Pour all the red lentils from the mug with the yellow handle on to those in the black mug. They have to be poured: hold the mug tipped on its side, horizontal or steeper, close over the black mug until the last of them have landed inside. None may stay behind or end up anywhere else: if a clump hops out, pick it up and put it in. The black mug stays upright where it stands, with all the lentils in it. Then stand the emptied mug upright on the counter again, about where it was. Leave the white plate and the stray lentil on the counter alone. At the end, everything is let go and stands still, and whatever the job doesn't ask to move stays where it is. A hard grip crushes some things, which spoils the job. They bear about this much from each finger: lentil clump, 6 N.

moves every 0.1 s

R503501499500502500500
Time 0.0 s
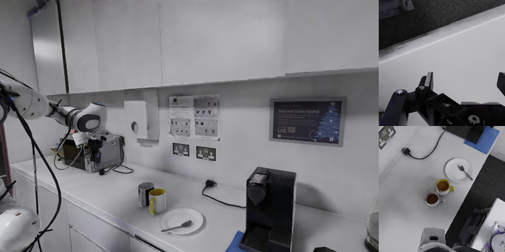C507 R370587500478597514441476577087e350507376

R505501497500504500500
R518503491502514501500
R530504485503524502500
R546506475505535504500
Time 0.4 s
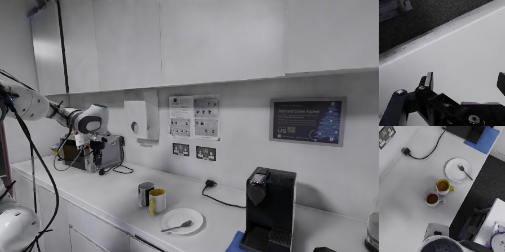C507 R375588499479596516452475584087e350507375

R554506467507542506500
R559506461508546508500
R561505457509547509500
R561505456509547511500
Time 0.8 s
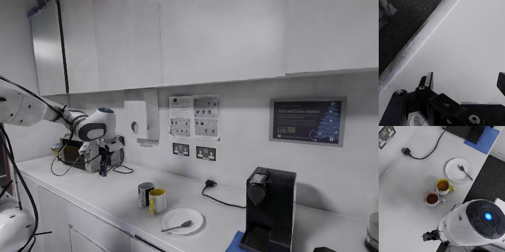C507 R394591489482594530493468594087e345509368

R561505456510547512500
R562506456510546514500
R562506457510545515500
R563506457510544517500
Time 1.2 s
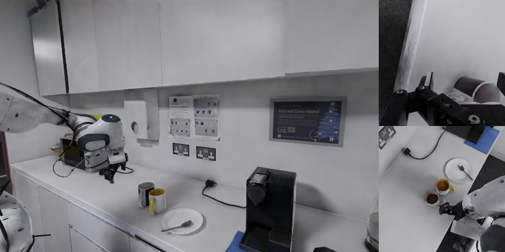C507 R413594476487588545539462584087e340511364

R564506459511543518500
R564506461511542520500
R564507462511542521500
R562508466511540523500
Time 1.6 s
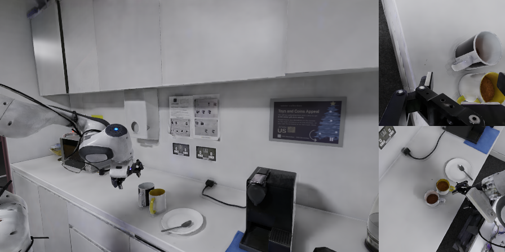C507 R432595464492580559575466556087e340511364

R561511470511538524500
R558513476511536525500
R556513481511535525500
R550514492511532525500
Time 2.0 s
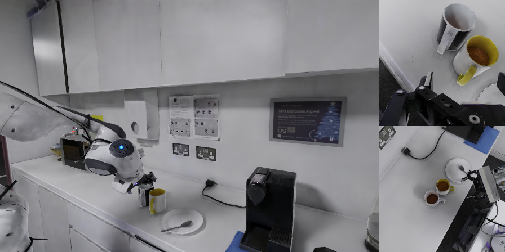C507 R447599456497571571596482522087e346509368

R545516501511531525500
R534518512508522518500
R524520519504514511500
R516517522502507506500
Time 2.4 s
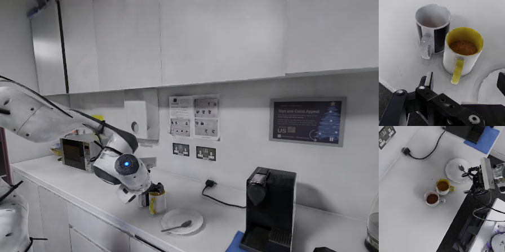C507 R454605457500565576600498501087e355507373

R512514524501504503500
R510511521
R510510519
R509507515
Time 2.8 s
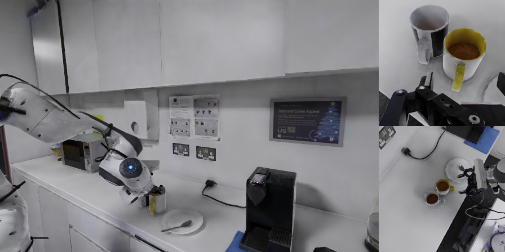C507 R455609462500565576600500500087e360506376

R509505511
R507501507
R505498504
R505497503
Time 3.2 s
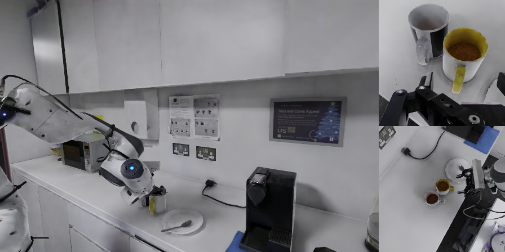C507 R455610463500565576600501499087e361506378

R505497503
R505497503
R505497503
R504497503
R503498502
R502499501
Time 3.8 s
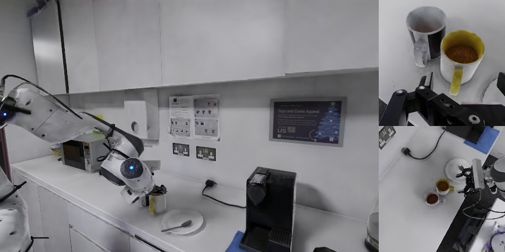C507 R456609464501564577600499499087e361506378

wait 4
R501504503
R502506506
R505514515499499500500
R507522523499498500500
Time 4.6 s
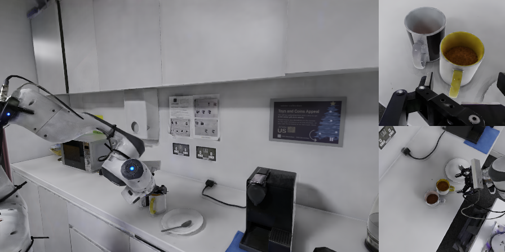C507 R456610466502564577600499499087e363506380

R508526528499497500500
R509528529499497500500
R509525526
R508520522
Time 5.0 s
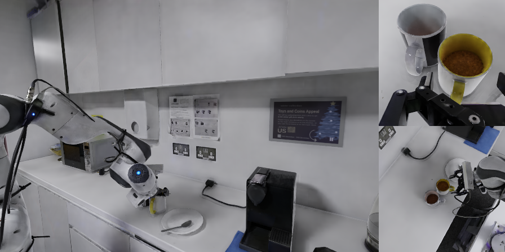C507 R457617474500564577600499501087e370506387

R507516519
R505512517
R504510516
R503509515
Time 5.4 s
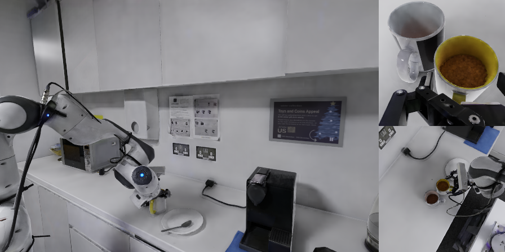C507 R458621479499564577600499502087e374507392

R502509515
R502509515
R502508513
R502507511
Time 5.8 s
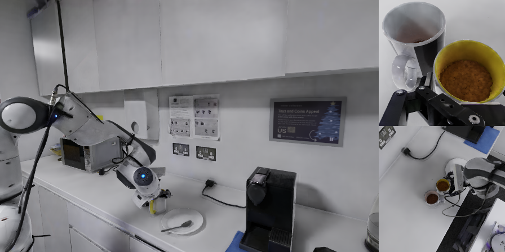C507 R458624484499564577600499502087e376508396

R501504506500499501500
R500502502
hold
hold
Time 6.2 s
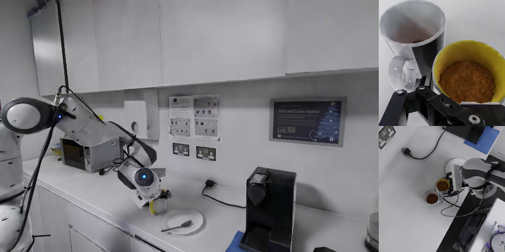C507 R458625485499564576600500502087e377509397

R499497500
R499497500
R499498500
R499498500
R499498499
R499498499
R500499498
R500499498
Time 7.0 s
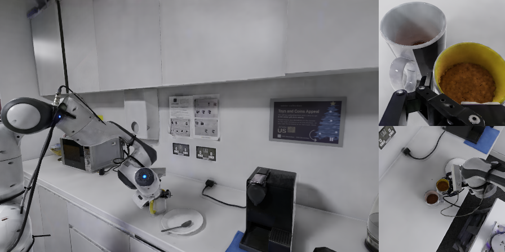C507 R458625485498564577600500502087e377509397

R500499498
R500499498
hold
hold
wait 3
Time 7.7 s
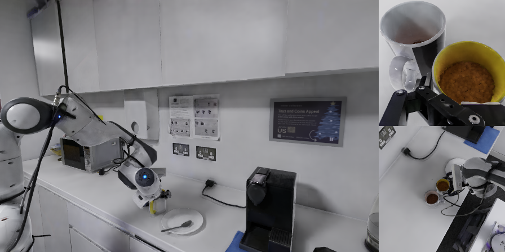C507 R458625485498564577600500503087e377509397

hold
R499499500500500500460
R499499500500500500460
R499499500500501500460
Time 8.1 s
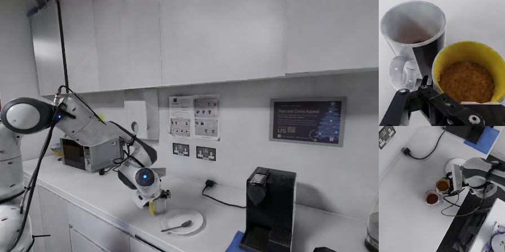C507 R458625485498564577600500503083e377509397

R499499500500501500460
R500497500500501500460
R500495501500501500460
R501482500
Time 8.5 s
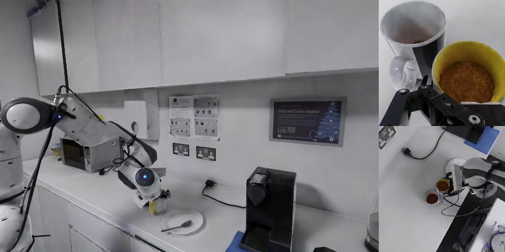C507 R458625484498564577600500503083e377509396

R501469499500500500490
R504445498500497500490
R506424497501495499490
R504413503503486498490
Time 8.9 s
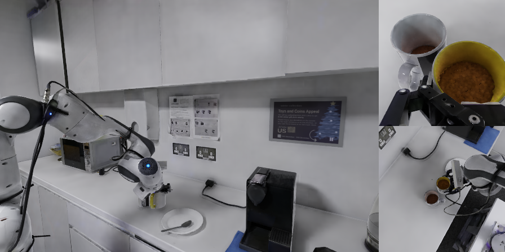C507 R458614483493567574600501508083e374507392

R499411508503478498490
R495428516503470496490
R494446523502465495490
R494465530502462493490
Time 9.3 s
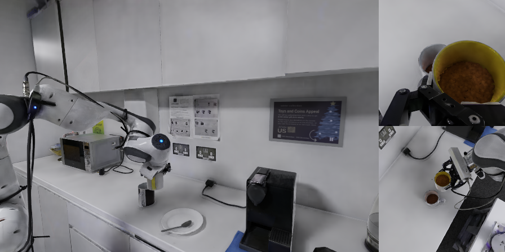C507 R454593485474566571593498536083e372507389

R496477535502459491490
R498487540503458490490
R498491544505457490490
R497493547507456489490
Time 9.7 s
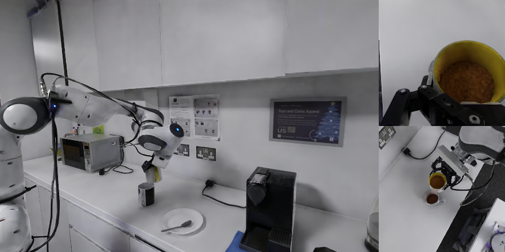C507 R450588492454568557571490569083e380510397

R496494549508456488490
R495496549511456487490
R494497549513457487490
R493501549517458487490
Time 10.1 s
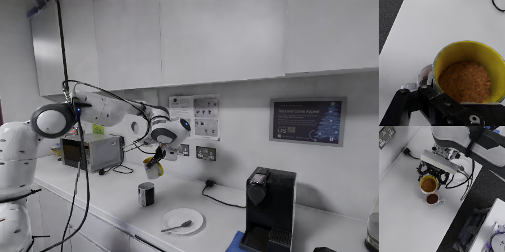C507 R447588502441570541536478590083e389515408

R494505548520460487490
R496507542525466485490
R497508537529471484490
R499506527531481485490
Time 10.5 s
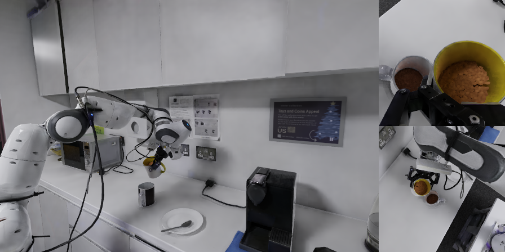C507 R445591511439571535502457590083e394520414

R501503521532489486490
R499499517527495491490
R495495511521498494490
R493491510515499496490
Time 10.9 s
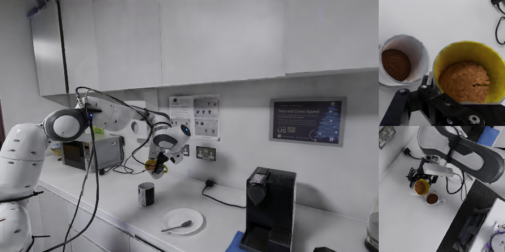C507 R447595513443569544491442581083e393519413

R493489512511499498490
R493489514509500499490
R494489514509500499490
R495490514509500499490
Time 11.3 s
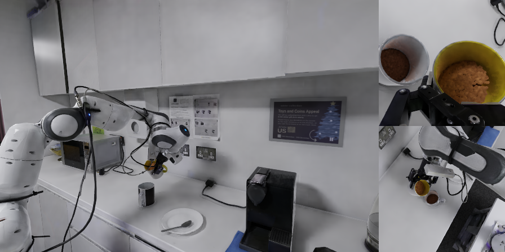C507 R446595513443569545490440579083e392518413

R496490513508500499490
R496489513508500500490
R496489513508500500490
R496491511507500500490
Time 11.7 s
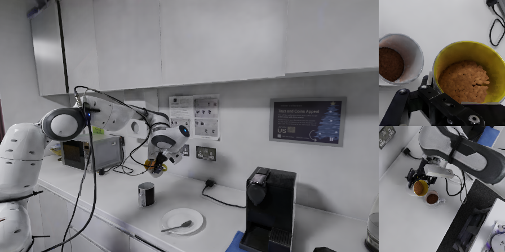C507 R445593516443567548490437577083e391518413

R497494506504500499490
R499497502
hold
hold
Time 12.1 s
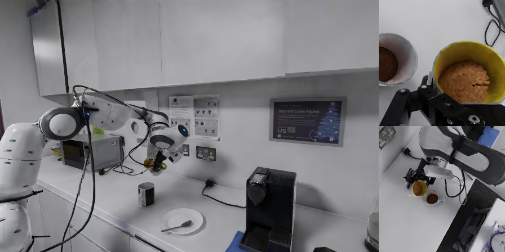C507 R445592517444566550489435575083e391517412

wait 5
R500501501501500500490
R500501501502500499490
R500503501507500497490
R500505501512500496490
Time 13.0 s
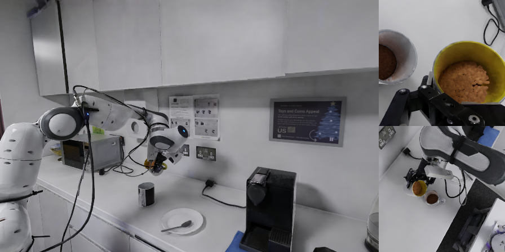C507 R445593517445565552488432572083e390517412

R498505500517500494490
R497506498519500493490
R496505496520500492490
R494504495521500491490
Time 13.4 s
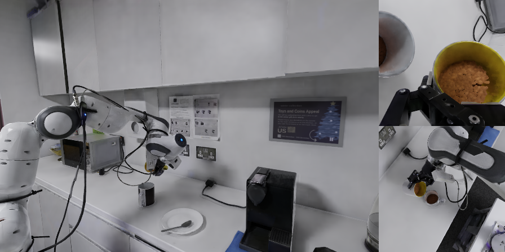C507 R446595518449557564484420558083e389516409

R494504494521500491490
R494504494521500491490
R494504493519500491490
R494503493518500492490
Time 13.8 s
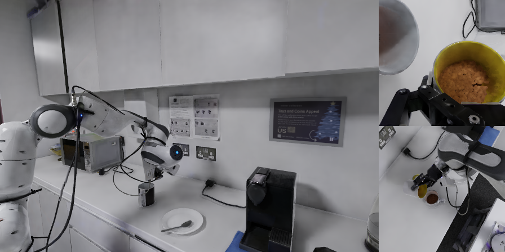C507 R445598517453547575477412541083e387514407

R494501493516500492490
R495499494515500493490
R495497495514500494490
R496495496513500494490
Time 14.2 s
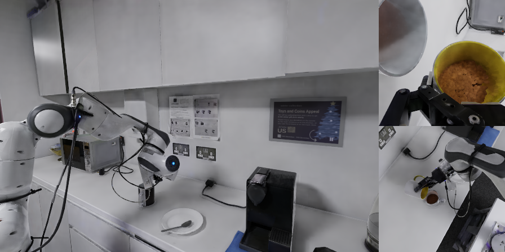C507 R445599516457539581471408528083e387513406

R495494496511499495490
R495493496510499496490
R495491496510499496490
R494490496510498497490
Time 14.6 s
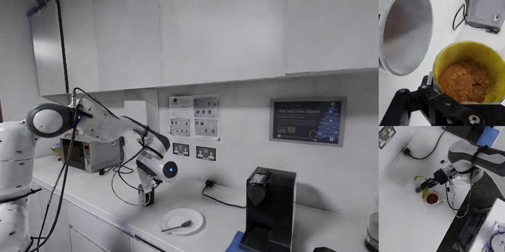C507 R445600515459534585467408521083e387513405

R494489495511498497490
R494489495511498497490
R494489495511498497490
R494489496510498497490
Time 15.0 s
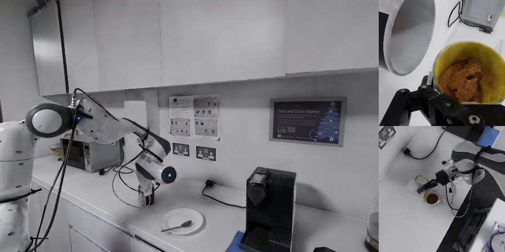C507 R444599514460528587464408513083e387513404

R494488496510498497490
R494488496510498497490
R494488496511498497490
R494489495511498497490
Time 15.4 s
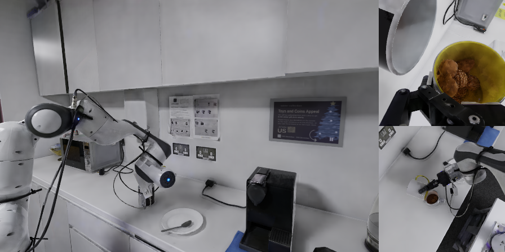C507 R444598514461522589460408505083e387513404

R494489495511498497490
R494490495510498497490
R495490495510498498490
R495491496510498498490
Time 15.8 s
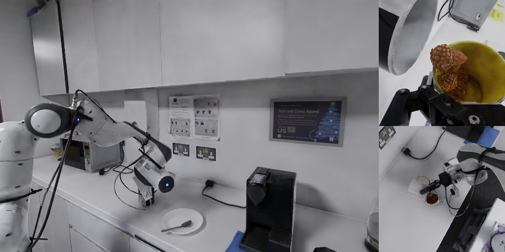C507 R443597512461516591457410498083e388513404

R495491496511498497490
R496493496511498497490
R496494496511498497490
R497495496511498498490
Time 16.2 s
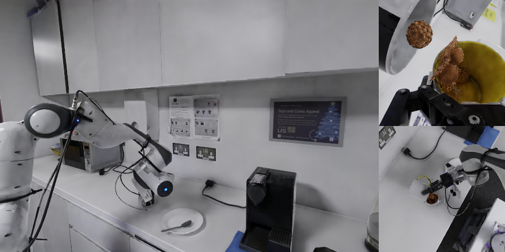C507 R442595511462510592454412490083e388513403

R497496496511498498490
R498497496511498498490
R499499496511498497490
R499501495511498497490
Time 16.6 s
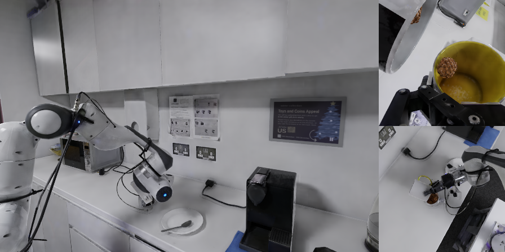C507 R442594510462503592451415482083e389514403

R499502495511498497490
R499503495511498497490
R500503496510498498490
R500502497508498499490
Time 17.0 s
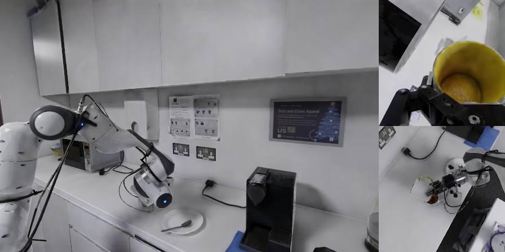C507 R442595509462496592448418475083e392515404

R500502498506498500490
R499501499504498500490
R499500500503498500490
R499499500503498501490
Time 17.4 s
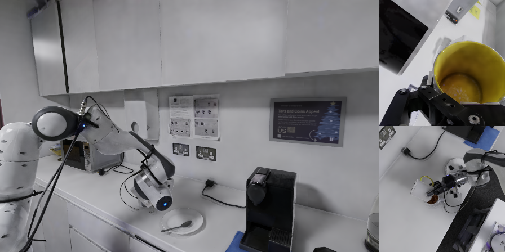C507 R441595508461494592447419473083e393516405

hold
hold
R502501501
R502501502
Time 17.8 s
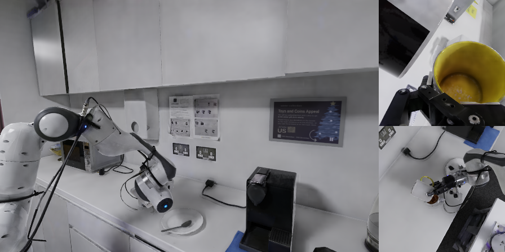C507 R441595508461492592448419471083e394516405

R501500502
hold
hold
hold
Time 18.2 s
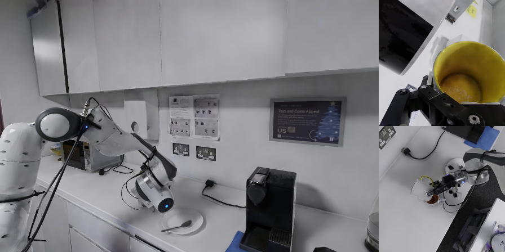C507 R442595508460492591448420470083e394517405

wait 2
R499499500497501500490
R499499500495502501490
R500496500487506505490
R500492499479509509490
R499487497471514514490
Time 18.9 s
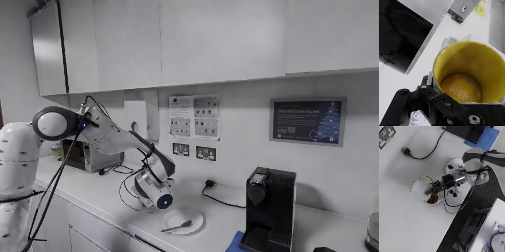C507 R444597510464501593451414482083e391515404

R497482493466517517490
R495482487465518520490
R494484482465518521490
R496490478467518522490
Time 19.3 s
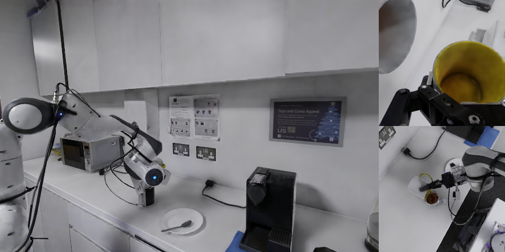C507 R445592510477526594469407518083e377509397

R500495476468519522490
R504498475470519522490
R506500474472519522490
R508500474474519523490
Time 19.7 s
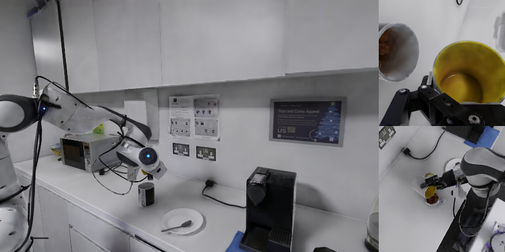C507 R446591505483547587496412547083e369507391

R510500474475520524490
R513499475476521525490
R516497475477522525490
R518496476479524527490
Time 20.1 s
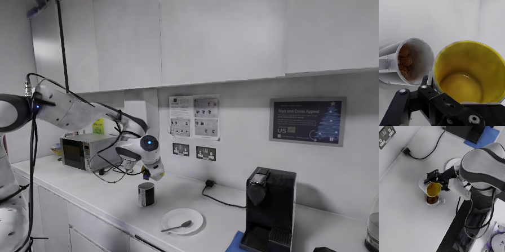C507 R448592499483561577529428563083e367506389

R517496476480525528490
R516496477482526531490
R515496477483528533490
R517499477486531535490
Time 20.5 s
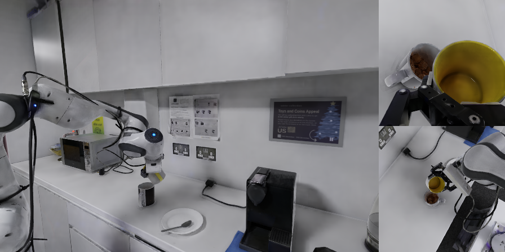C507 R451591493481568571564454561083e367506389

R518502476488533536490
R521512475492537535490
R522520474494540534490
R520537478498540527490
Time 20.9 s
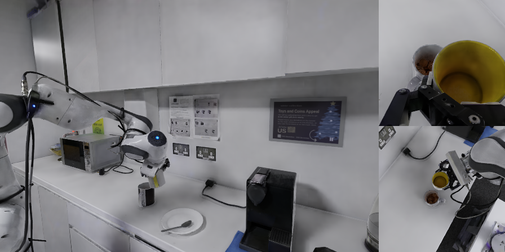C507 R456594487483566573592485536083e368506389

R518552481500539520490
R512560486500530512490
R507562489499522507490
R504553494498514503490
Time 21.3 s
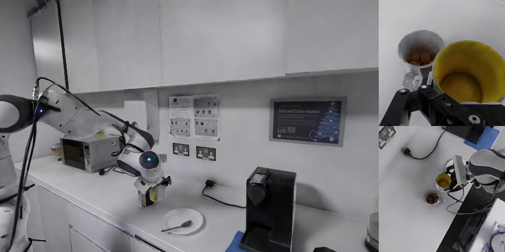C507 R459610484494564577600499508083e371507391

R503545497498508500490
R504535498498505499490
R505528498499503498490
R505522498499503498490
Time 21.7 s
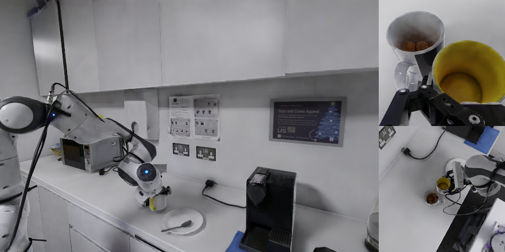C507 R459621484496564577600501504083e376508395

R505518498499502497490
R504514498499502497490
R504512498498502497490
R503507497499501498490
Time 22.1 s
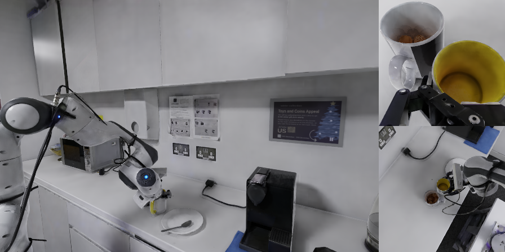C507 R459624484497564577600501503083e378509396

R502503497499501499490
R502501497
R502501497
R502501497
R502501497
R502501497
R502501497
R502501497
R502501497
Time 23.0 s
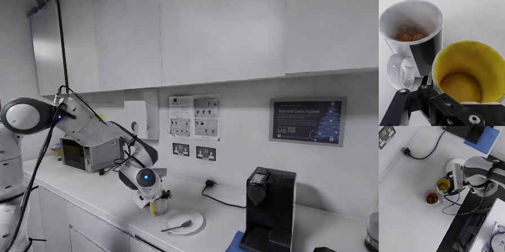C507 R459625484498564577600500503083e378509397

R501501498
R500501498
R500501498
R500501498
